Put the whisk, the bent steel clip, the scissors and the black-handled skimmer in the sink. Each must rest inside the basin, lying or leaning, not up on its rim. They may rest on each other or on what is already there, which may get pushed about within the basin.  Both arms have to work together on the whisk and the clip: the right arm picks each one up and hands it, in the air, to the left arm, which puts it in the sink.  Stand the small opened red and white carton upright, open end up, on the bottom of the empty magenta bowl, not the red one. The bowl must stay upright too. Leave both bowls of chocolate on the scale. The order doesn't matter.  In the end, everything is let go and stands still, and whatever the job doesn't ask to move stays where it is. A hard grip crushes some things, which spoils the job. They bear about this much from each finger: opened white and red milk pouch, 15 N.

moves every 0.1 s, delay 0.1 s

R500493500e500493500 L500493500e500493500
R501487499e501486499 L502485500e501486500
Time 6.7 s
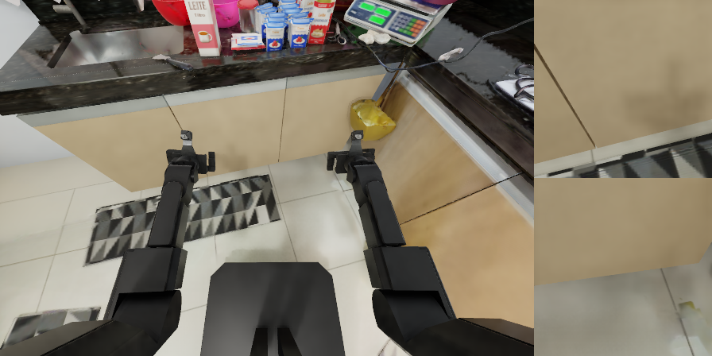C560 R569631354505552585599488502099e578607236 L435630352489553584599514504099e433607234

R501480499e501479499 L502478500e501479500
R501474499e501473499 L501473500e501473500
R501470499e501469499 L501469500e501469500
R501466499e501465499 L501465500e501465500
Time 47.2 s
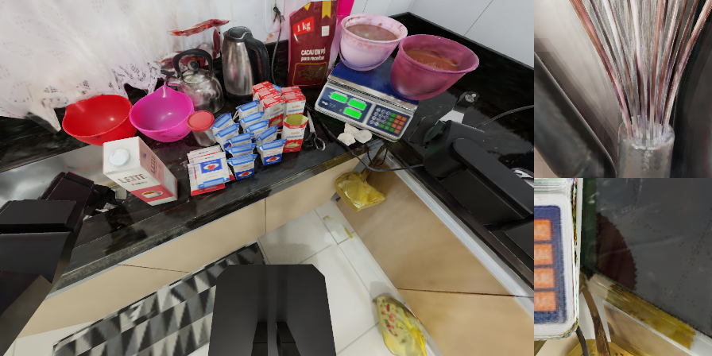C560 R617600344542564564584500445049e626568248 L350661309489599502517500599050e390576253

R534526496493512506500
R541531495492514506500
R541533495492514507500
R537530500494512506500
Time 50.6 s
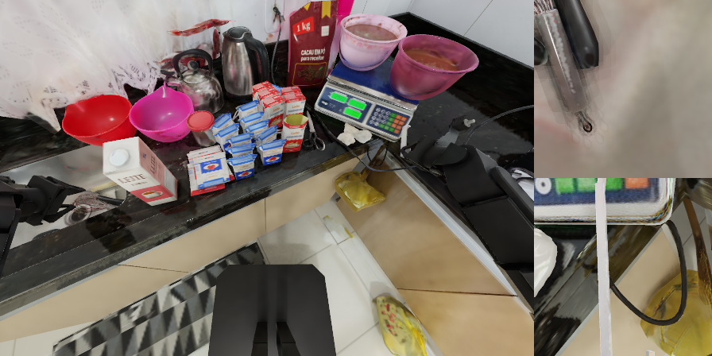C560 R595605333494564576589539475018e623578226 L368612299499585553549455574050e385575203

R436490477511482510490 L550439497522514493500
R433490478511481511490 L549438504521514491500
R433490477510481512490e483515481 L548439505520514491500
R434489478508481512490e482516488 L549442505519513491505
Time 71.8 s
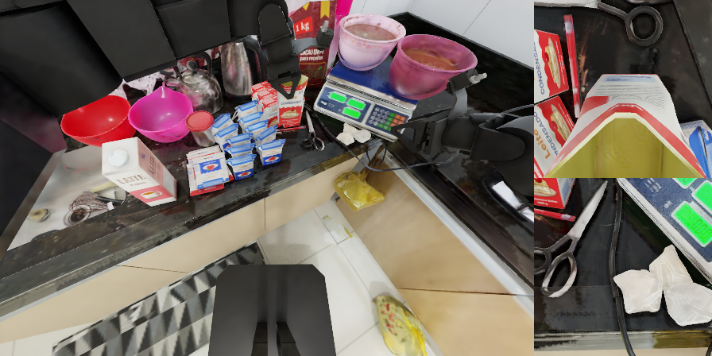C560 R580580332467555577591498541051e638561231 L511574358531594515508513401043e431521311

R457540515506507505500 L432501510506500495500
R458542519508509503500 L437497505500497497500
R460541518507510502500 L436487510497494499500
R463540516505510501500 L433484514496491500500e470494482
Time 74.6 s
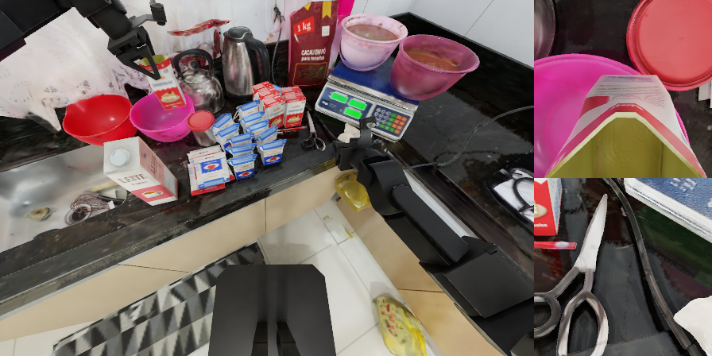C560 R554603341486542590598495517051e607591239 L426568369524597510533502406043e398512294

R484514525488509501500 L475500507499480501500
R477516532487510503500 L469500506499477501500
R478518534486511502500 L470500506498476501500
R480522534484511502500 L472510505498478501500e495498496
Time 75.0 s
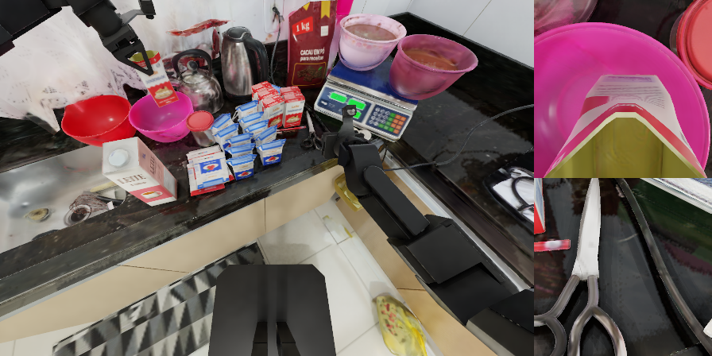C560 R547610353498558581600499503051e593594254 L415568373519597516563501422043e396512293

R480523534484511502500 L476518506498480501500e499501499
R489523529489508501500 L481532502498488502500
R495524525493504500500 L490542499499495500500
R504525516495502499500 L492556495497498502500
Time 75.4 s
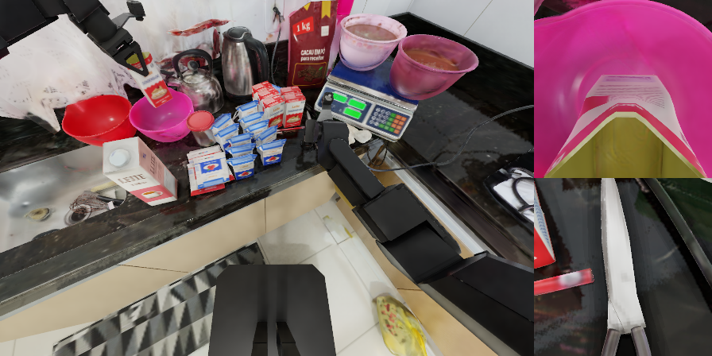C560 R540617365504569572600501493051e580594268 L410574376516596521576501435043e396513293

R506522514497502500500 L494561493496499502500
R503514510e492500503 L499549496497500501500
R502509506 L503539498
R503504503499501501460 L500530498
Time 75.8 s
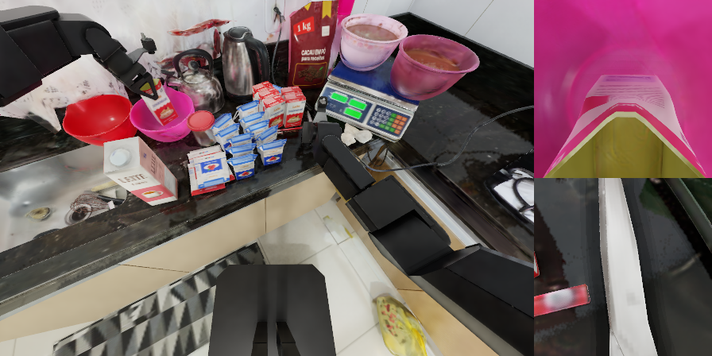C560 R540623369505571571600500493051e577593271 L409592376516597520576500435043e398520295

R504502501499501500460 L497526496498499502500
R504502499499501500462 L497520495498499502500
R504503498499501500474 L499516495
R504503498499501500474 L500512496
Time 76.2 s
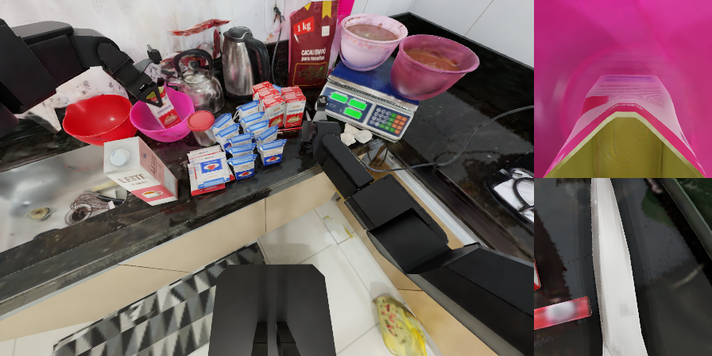C560 R540623370505570571600500493026e577593271 L408596376516597520577500436043e400523296

R504503498499501500474 L500511497
R503503498 L500510496498501501522
R503502498 L500510496498500501522
R502501499 L500510496498500502515
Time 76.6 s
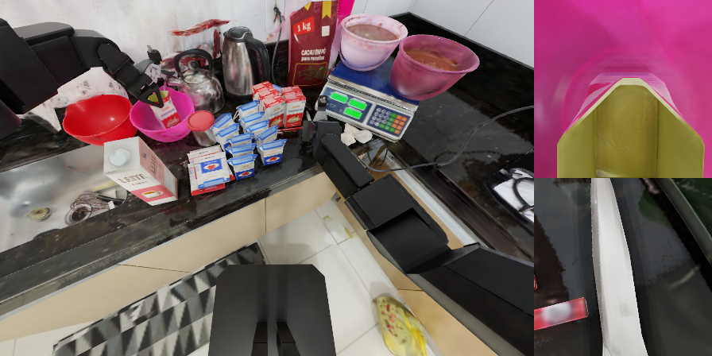C560 R541623370505570571600500492026e577593271 L408597376516597520577500436056e400523296

L501510496
L502509496
L502506497
L499502498
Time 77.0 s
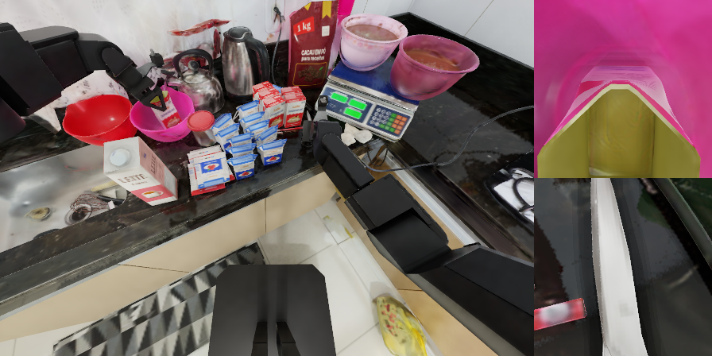C560 R541623370505570571600500492026e577593271 L409599375515597518576500436065e401524296

L498500499
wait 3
R503495496 L499493499
R504490492 L499487499
R508477484 L501469500
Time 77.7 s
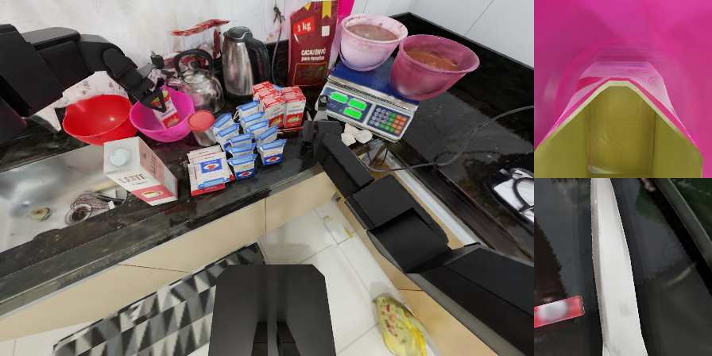C560 R541623370506571570600500492026e578593270 L409599375514598517576501436065e400524296

R513466477 L499453500
R517459470 L498436503504500496500
R518459467503498501490 L503430504505500494500
R507459477511493508490 L520445497508502486500
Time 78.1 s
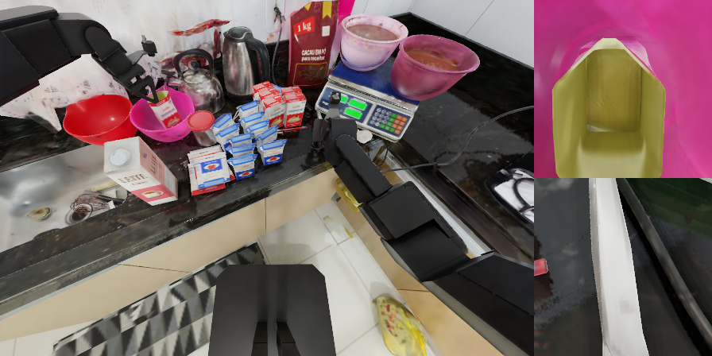C560 R549612359507574567600499491026e586593264 L408584373515598515577498436065e394518291

R503464484517490514490 L534458490510503479500
R503482485515491515490 L537471482510504477500
R501490489515491516490 L539478480509505476500e474514472
R492486493514490517490 L541484477507505476500e478519475
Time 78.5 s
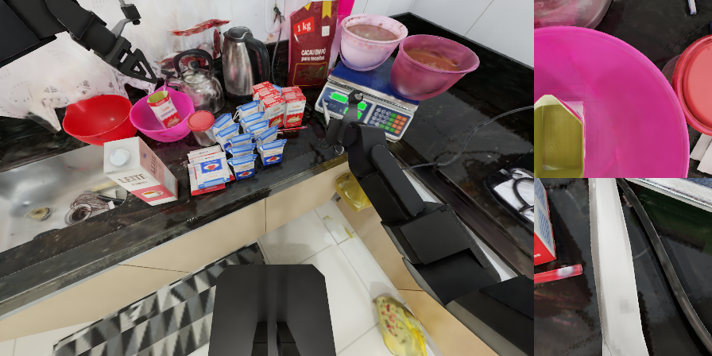C560 R549605356485559580598519504026e593595254 L419572370539588526573487433065e387516284

R489481493513490517490 L541482479508504475500
R480472492512490518490 L538476478509504476500
R475467490511490518490 L536472477509504476500
R467461489510489519490 L536471474509504477500
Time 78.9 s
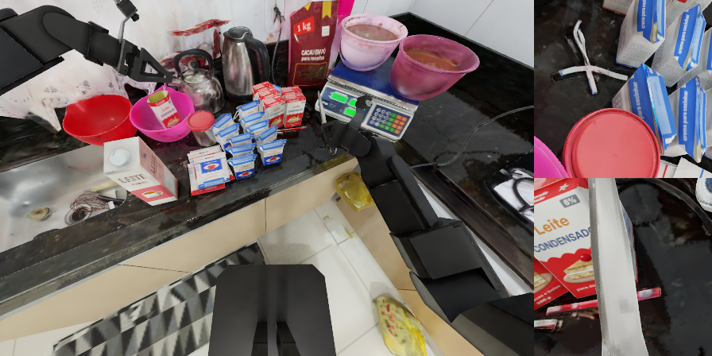C560 R543600354461539583589541522026e595597246 L435567363567566532563472428065e380523276

R463459488510488520490 L536469473509504477500
R459457488511488521490e479510497 L537463470510505477500
R462460488510489521490e477510498 L536460468510505478500
R462460488509489522490 L536456465510505477500
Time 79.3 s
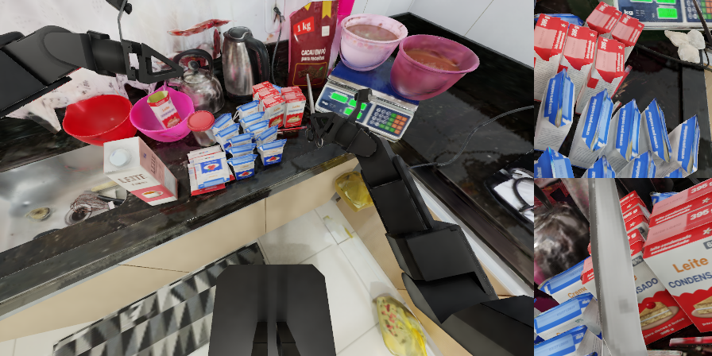C560 R529586350440516578570558542026e591599245 L450557354585537536549463421065e376527269

R464463488509489520490 L536454464510505477500e493513484
R465463490509489520490 L535456464510505479495e495515487
R464463491508489521490 L534457465510505479495
R462462491508488520490 L525467473508504486500
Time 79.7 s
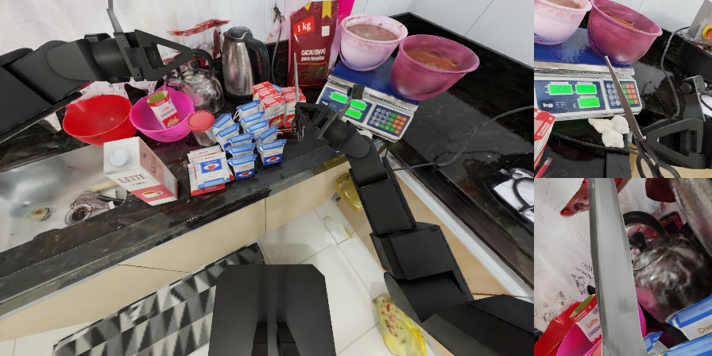C560 R516574345428488568543569558026e583602246 L464542342594504534533461414062e374532265

R460458491510488520490 L517476481505503491500
R460458491510488521490 L508485491503501495500
R461461491508488521490 L503490495502501498500
R461462491508488520490 L501493498
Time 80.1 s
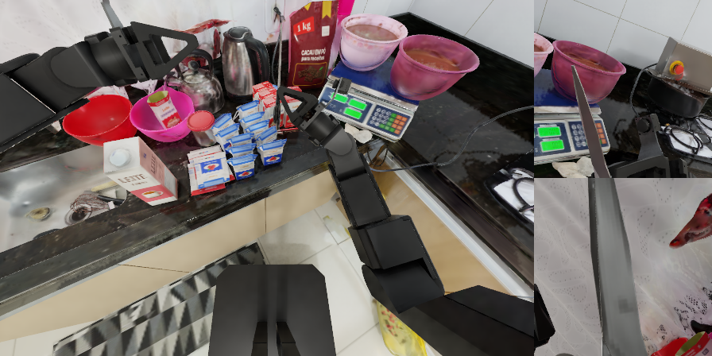C560 R503560342426460554513570570026e572603251 L469536336594492532527463411060e374534264

R461460491509487520490 L501493499
R462461492509488519490 L501493499
R464464493508489518490 L501493499
R473472493505491514490 L501494499
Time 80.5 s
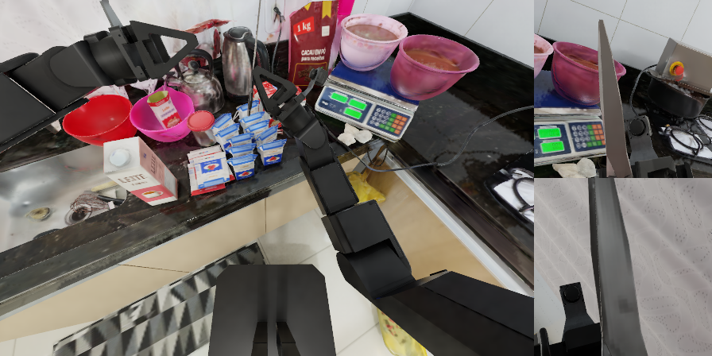C560 R490547338433436536484561578026e560602259 L469535336594492532527463411060e374534264

R480481496503494509490e494489521 L502496498
R492487497503497505490e504492515 L501497499
R495492496503498499490 L501498499
R502494499
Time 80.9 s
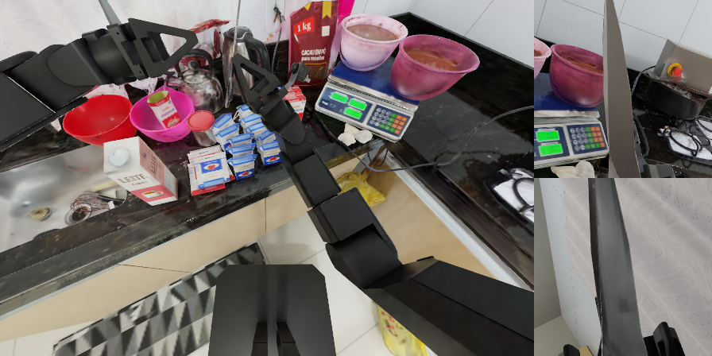C560 R483542337438427529472556578026e555600265 L469534336594491532527463411060e374534263

R502494498
R503493497
R503494498
R502494498
R501494498
R501494497
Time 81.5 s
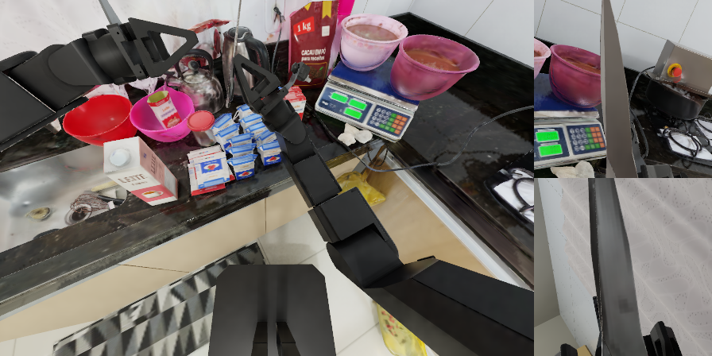C560 R483542337438427529472556578026e555600265 L469534336594491532527463411060e374534264

R500495498
R500497499
R500498500
R500498500
R500498500
R500498500
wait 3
L507498503
L513498505498500500500
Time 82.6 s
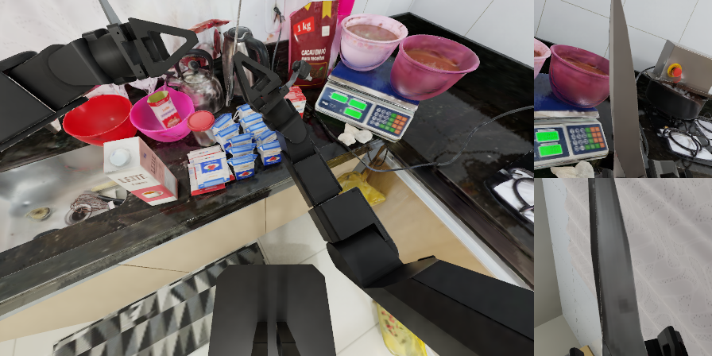C560 R484541336438427529472555579026e555600265 L469534336594491532527463411060e375534264

L530495510496500499500
L542493513495500498500
L546488510498502498500
L541490507
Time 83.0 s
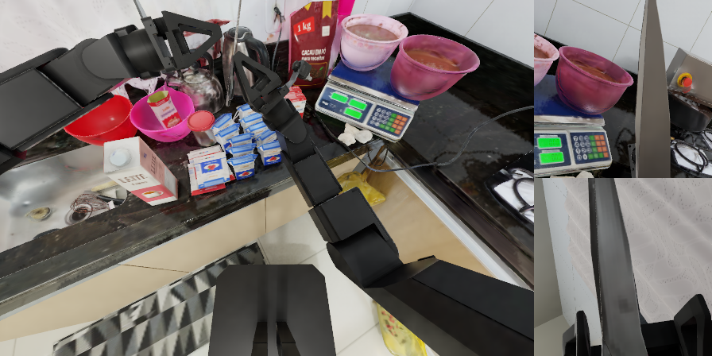C560 R484541336438427529472555579026e555600265 L480534342593491535529458414060e380538271

L525494506
L515495505e510503510
L505497503500499501460e504502504
L500496503501499500460
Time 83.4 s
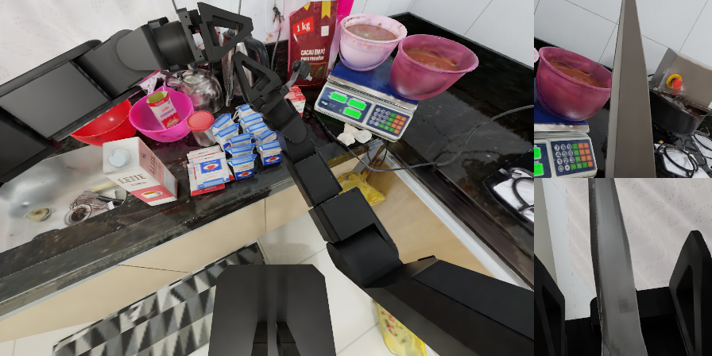C560 R484541336438427529472555579026e555600265 L490533343594492533526457414053e385540279

L498498501500500501460
L498500502500499501474
L498499502500499500484
L498499502500499500484
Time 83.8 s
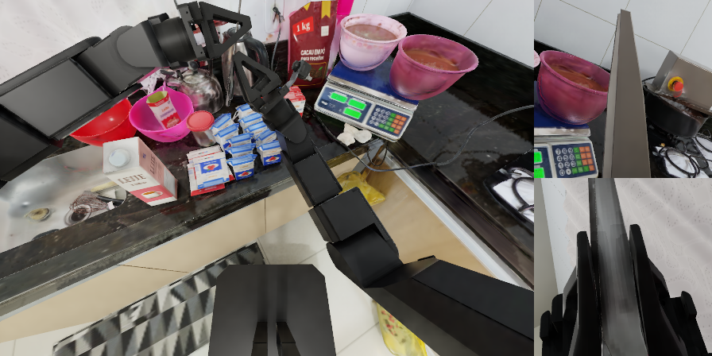C560 R484541336438427529472555579026e555600265 L491532343594491533527457414017e386540279

L498500501500500501484
hold
L498499501
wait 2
R500499500500500500535
R500499500500500500535
R500499500500500500531
R500499500500500500511
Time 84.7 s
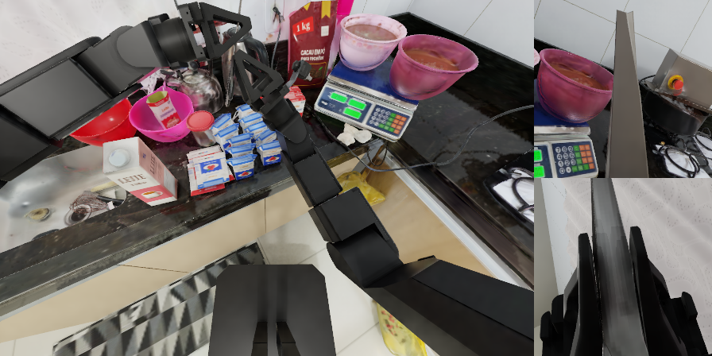C560 R484541336438427529472555579054e555600265 L491532343594492533527457414016e386540279

hold
hold
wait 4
R504504499
R508509497
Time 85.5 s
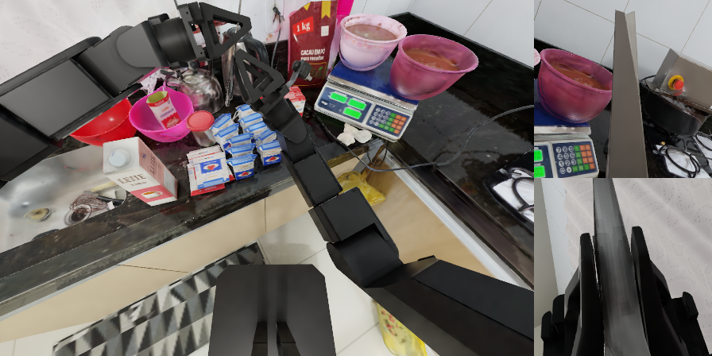C560 R484541336438427528472554579060e557600265 L491532343594492533527457414016e386540279

R519522493 L492501503499497502490
R528532489e532505483 L483504506499495503490
R535536485496500499500e539506476 L462510511498489508490
R537531481497499497500 L446515517496484511490
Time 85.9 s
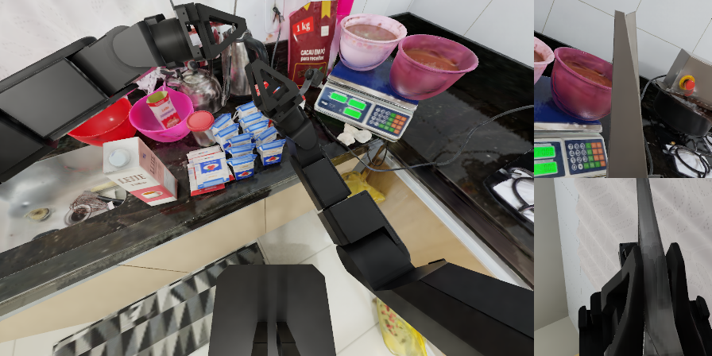C560 R493546334439425527471553580060e562600263 L486534346592495538533456416016e384539277

R527516482 L433517519495481514490
R516509487 L431518518495481515490
R507504493 L430518518496481516490e481487470
R503505496 L429518521495480516490e485490475
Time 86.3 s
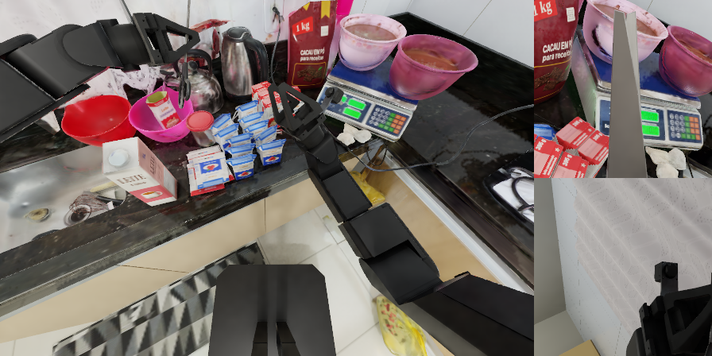C560 R502551329438426527472553580060e573601257 L457544355575520563565462435016e374532264

R501506497 L427516522495479514490
R501506497 L423521522494478515490
R501506497 L421523518493477515490
R501506498 L423524514493477515490
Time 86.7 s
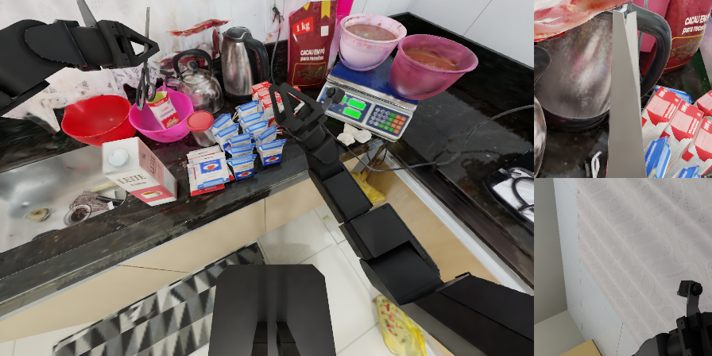C560 R502551329438426527472553580060e573601256 L432551363551536578586471457016e371529258

R501505499 L426524506493477514490
L427522502493477513490e495498488
L429523494492477512490e496500488
L430528488491476510490
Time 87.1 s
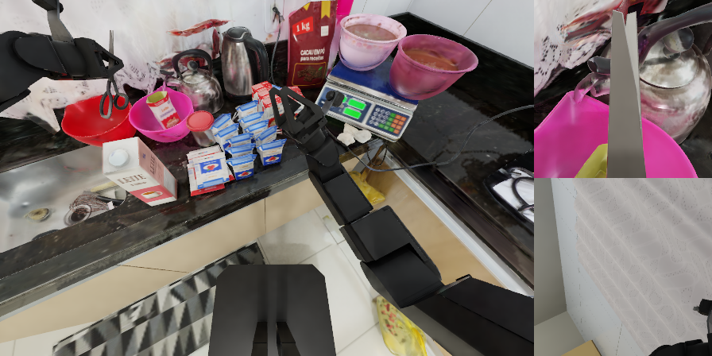C560 R502552328438427528472554579060e573602255 L403561366515552584599486490016e369527254

L432532479489476510490
L432532475489475510490
L437537466488476509490
L440539460488476507490
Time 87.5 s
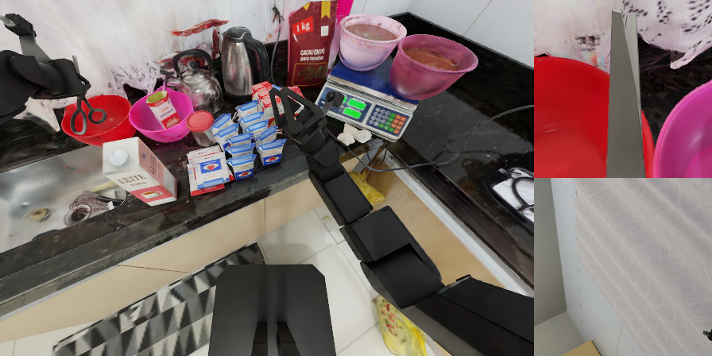C560 R502552328438427528472554579060e573602255 L374574357475563573595501531016e368527250

L441538454488476507490
L442537450488476506490e497507488
L444538448488476505490e498510489
L444536448490475505490
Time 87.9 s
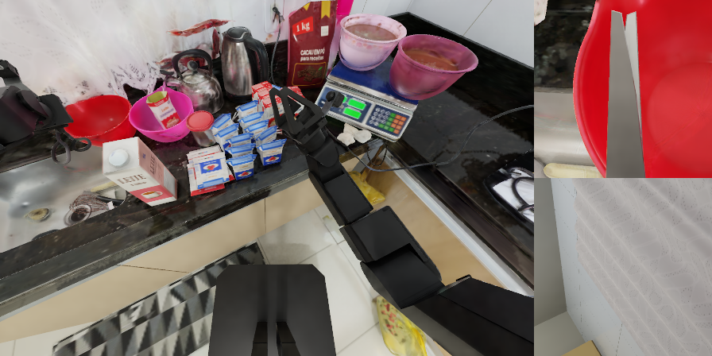C560 R502552328438427528471554579060e573602255 L354588341451570553581514557016e367529248

L447534451491475504490
L451538451491475502490
L465551458492475497490
L483563467495476492490
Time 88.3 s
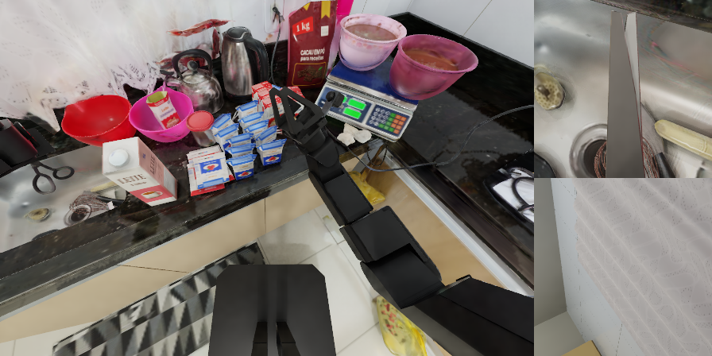C560 R502552328438427528471554579060e573602255 L331604319434573519552526581016e368536247

L508572483500481487490
L522575491503483484490
L528572498505486484490e523552507
L530570501506488484490e526551506
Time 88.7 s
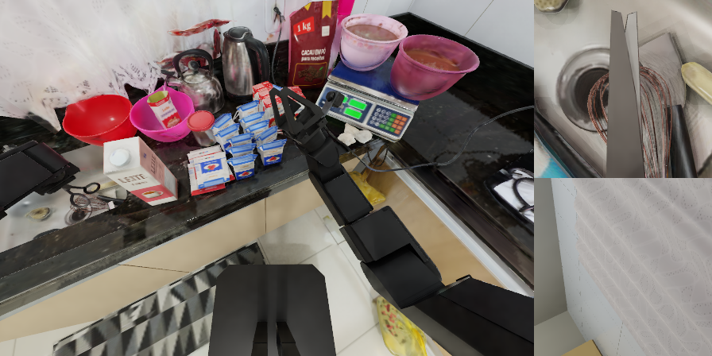C560 R502552328438427528472554579060e573602255 L336628315445583508538516591016e373549252

L521563497504491489490
L511555493501494493490
L501543492500496498490
L498536492499496499490
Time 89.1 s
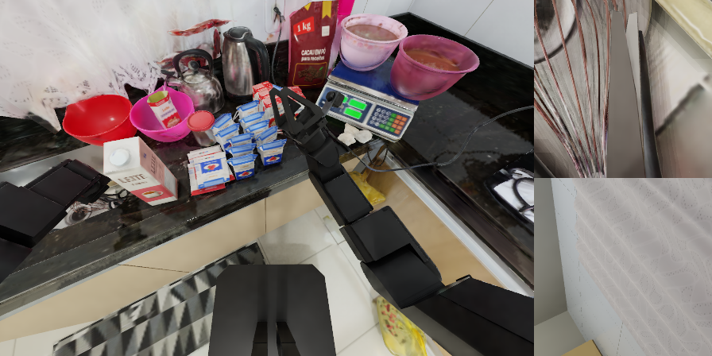C560 R502552328438427528472554579060e573602255 L344654316455589510532506594016e383565256

L500525496499497499490
L500514500
L499503504
L500500502
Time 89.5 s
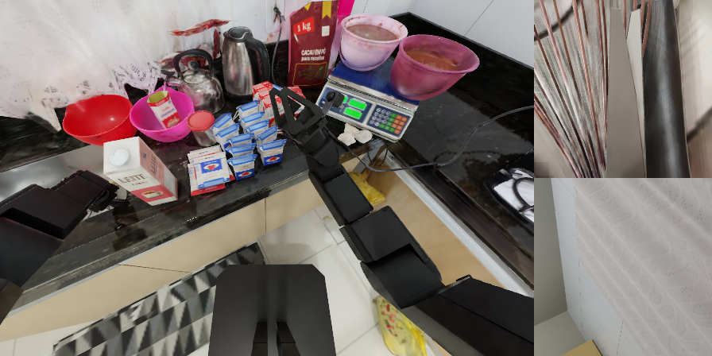C560 R503552328438427528472554579060e573602255 L343662314456590507530507595016e388569260

L501497504500501500531
L503497506501501500531
L502497506501501501526
L503497506501501500507
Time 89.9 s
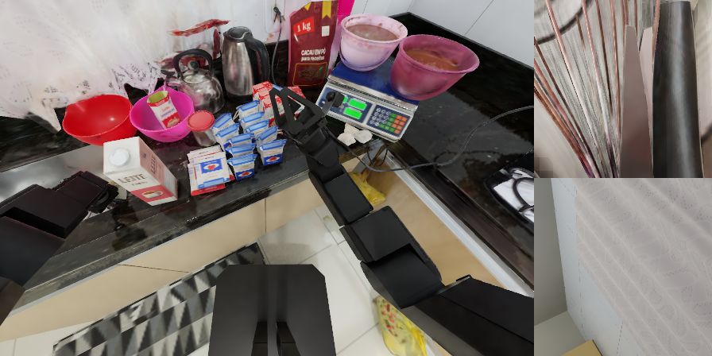C560 R502552328438427528472554579060e573602255 L343662314456589507529507595042e388569260

L503498505
L503498505
L502498503
L502499503
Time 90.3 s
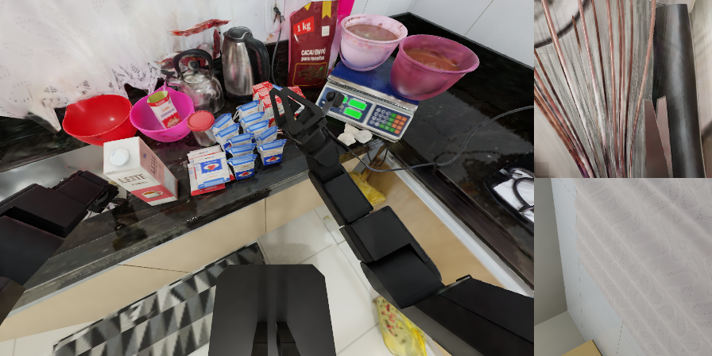C560 R502552328438427528472554579060e573602255 L343661314456589507529507595045e388569260

L502500502
L502499501
hold
hold
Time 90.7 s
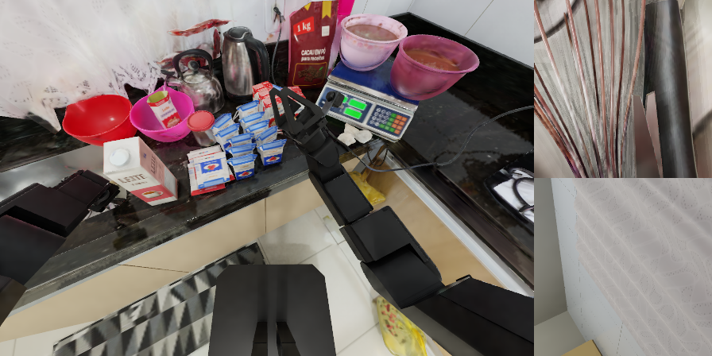C560 R502552328438427528472554579060e573602255 L344661315456589508530506595045e388569261

hold
L499499499
L499499499
L498499498
L498499498
L499499498
L499499498
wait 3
L500490500
L500481500
L497459501
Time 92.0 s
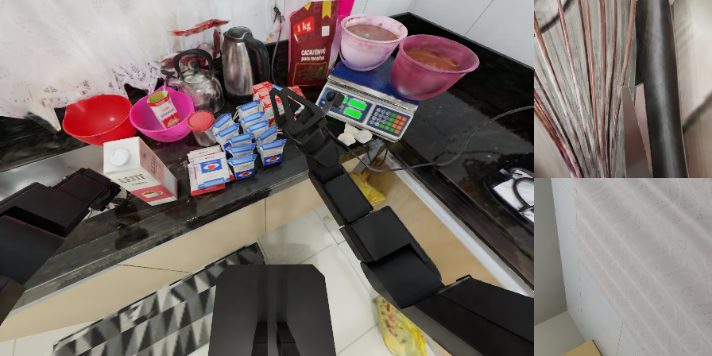C560 R502552328438427528472554579060e573602255 L345660316456589508530506595045e387567260

L494444497
L493431501502502500500
L495428504503503499500
L495429502503504499500
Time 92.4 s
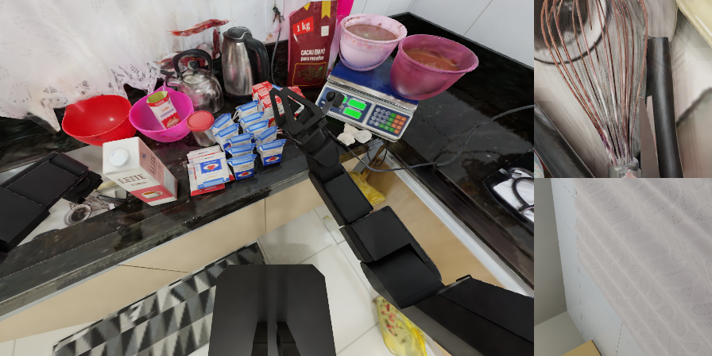C560 R502552328438427528472554579060e573602255 L343639315456590506529507595045e377557252

L492429500502504499500
L490430499502503500500e482461481
L489431501503503500500e485462484
L494450503503502500500
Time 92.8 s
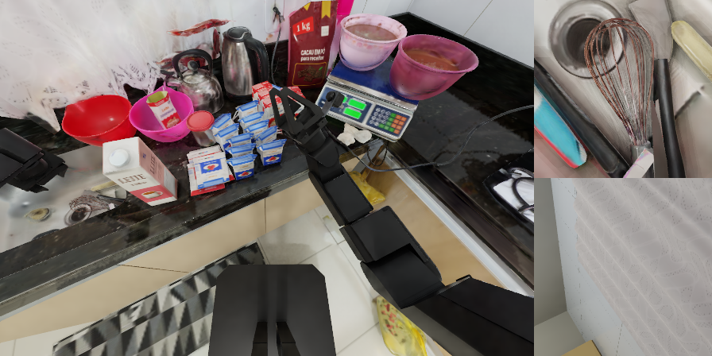C560 R502552328438427528472554579060e573602255 L339611312459591509533506594045e369542244

L494463503
L497482502
L498493500
L497496499
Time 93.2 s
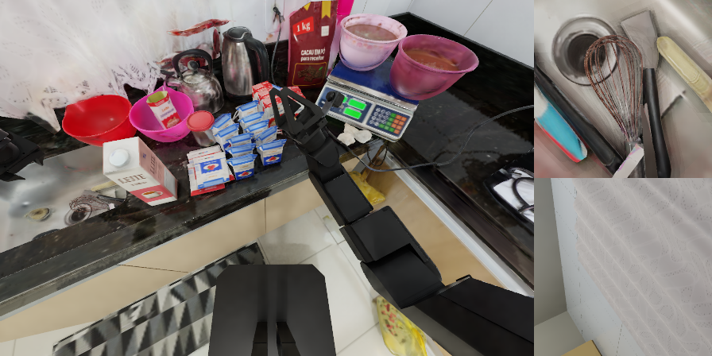C560 R502552328438427528472554579060e573602255 L339602314459591511534504594045e367536242

L497496499
L497496499
L497496499
L497496499
L497496500
L499497500
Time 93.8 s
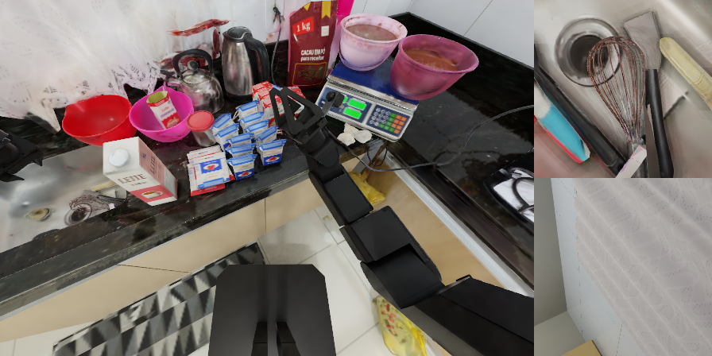C560 R502552328438427528472554579060e573602255 L338602313459590510533504594045e367536242

L500498501
hold
hold
hold
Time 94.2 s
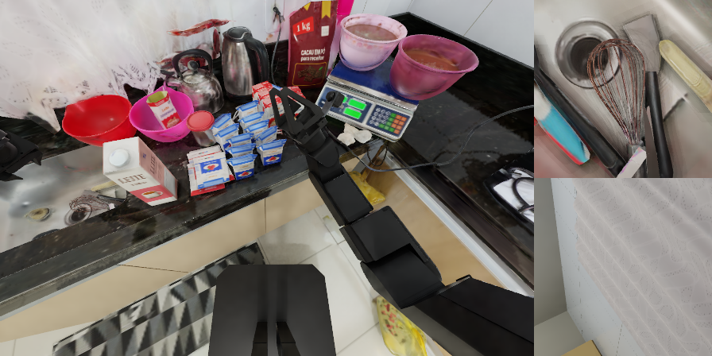C560 R502552328438427528472554579060e573602255 L338602313458590511533504594045e366536242

hold
hold
hold
hold
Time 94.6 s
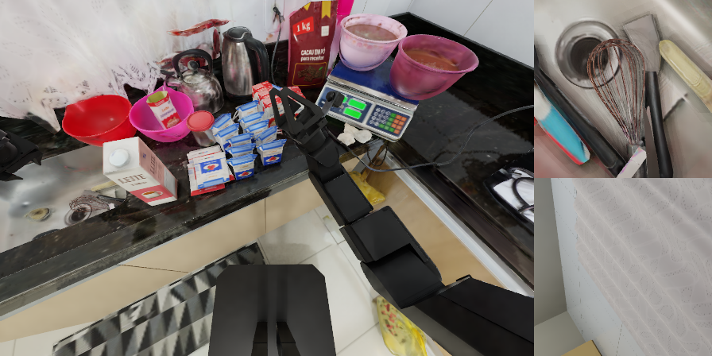C560 R502552328438427528472554579060e573602255 L338602313458590511533504594045e366536242

hold
hold
hold
hold
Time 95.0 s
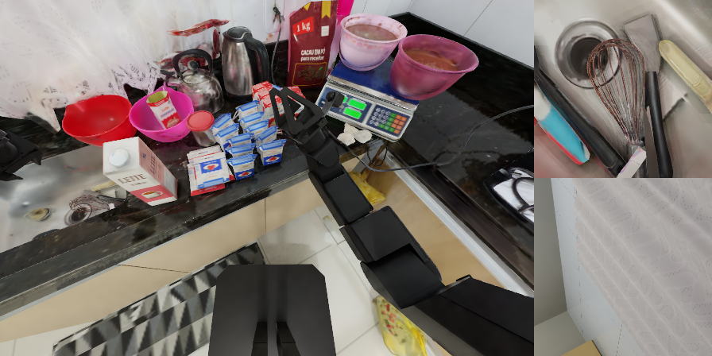C560 R502552328438427528472554579060e573602255 L338602313458590511533504594045e366536242

done
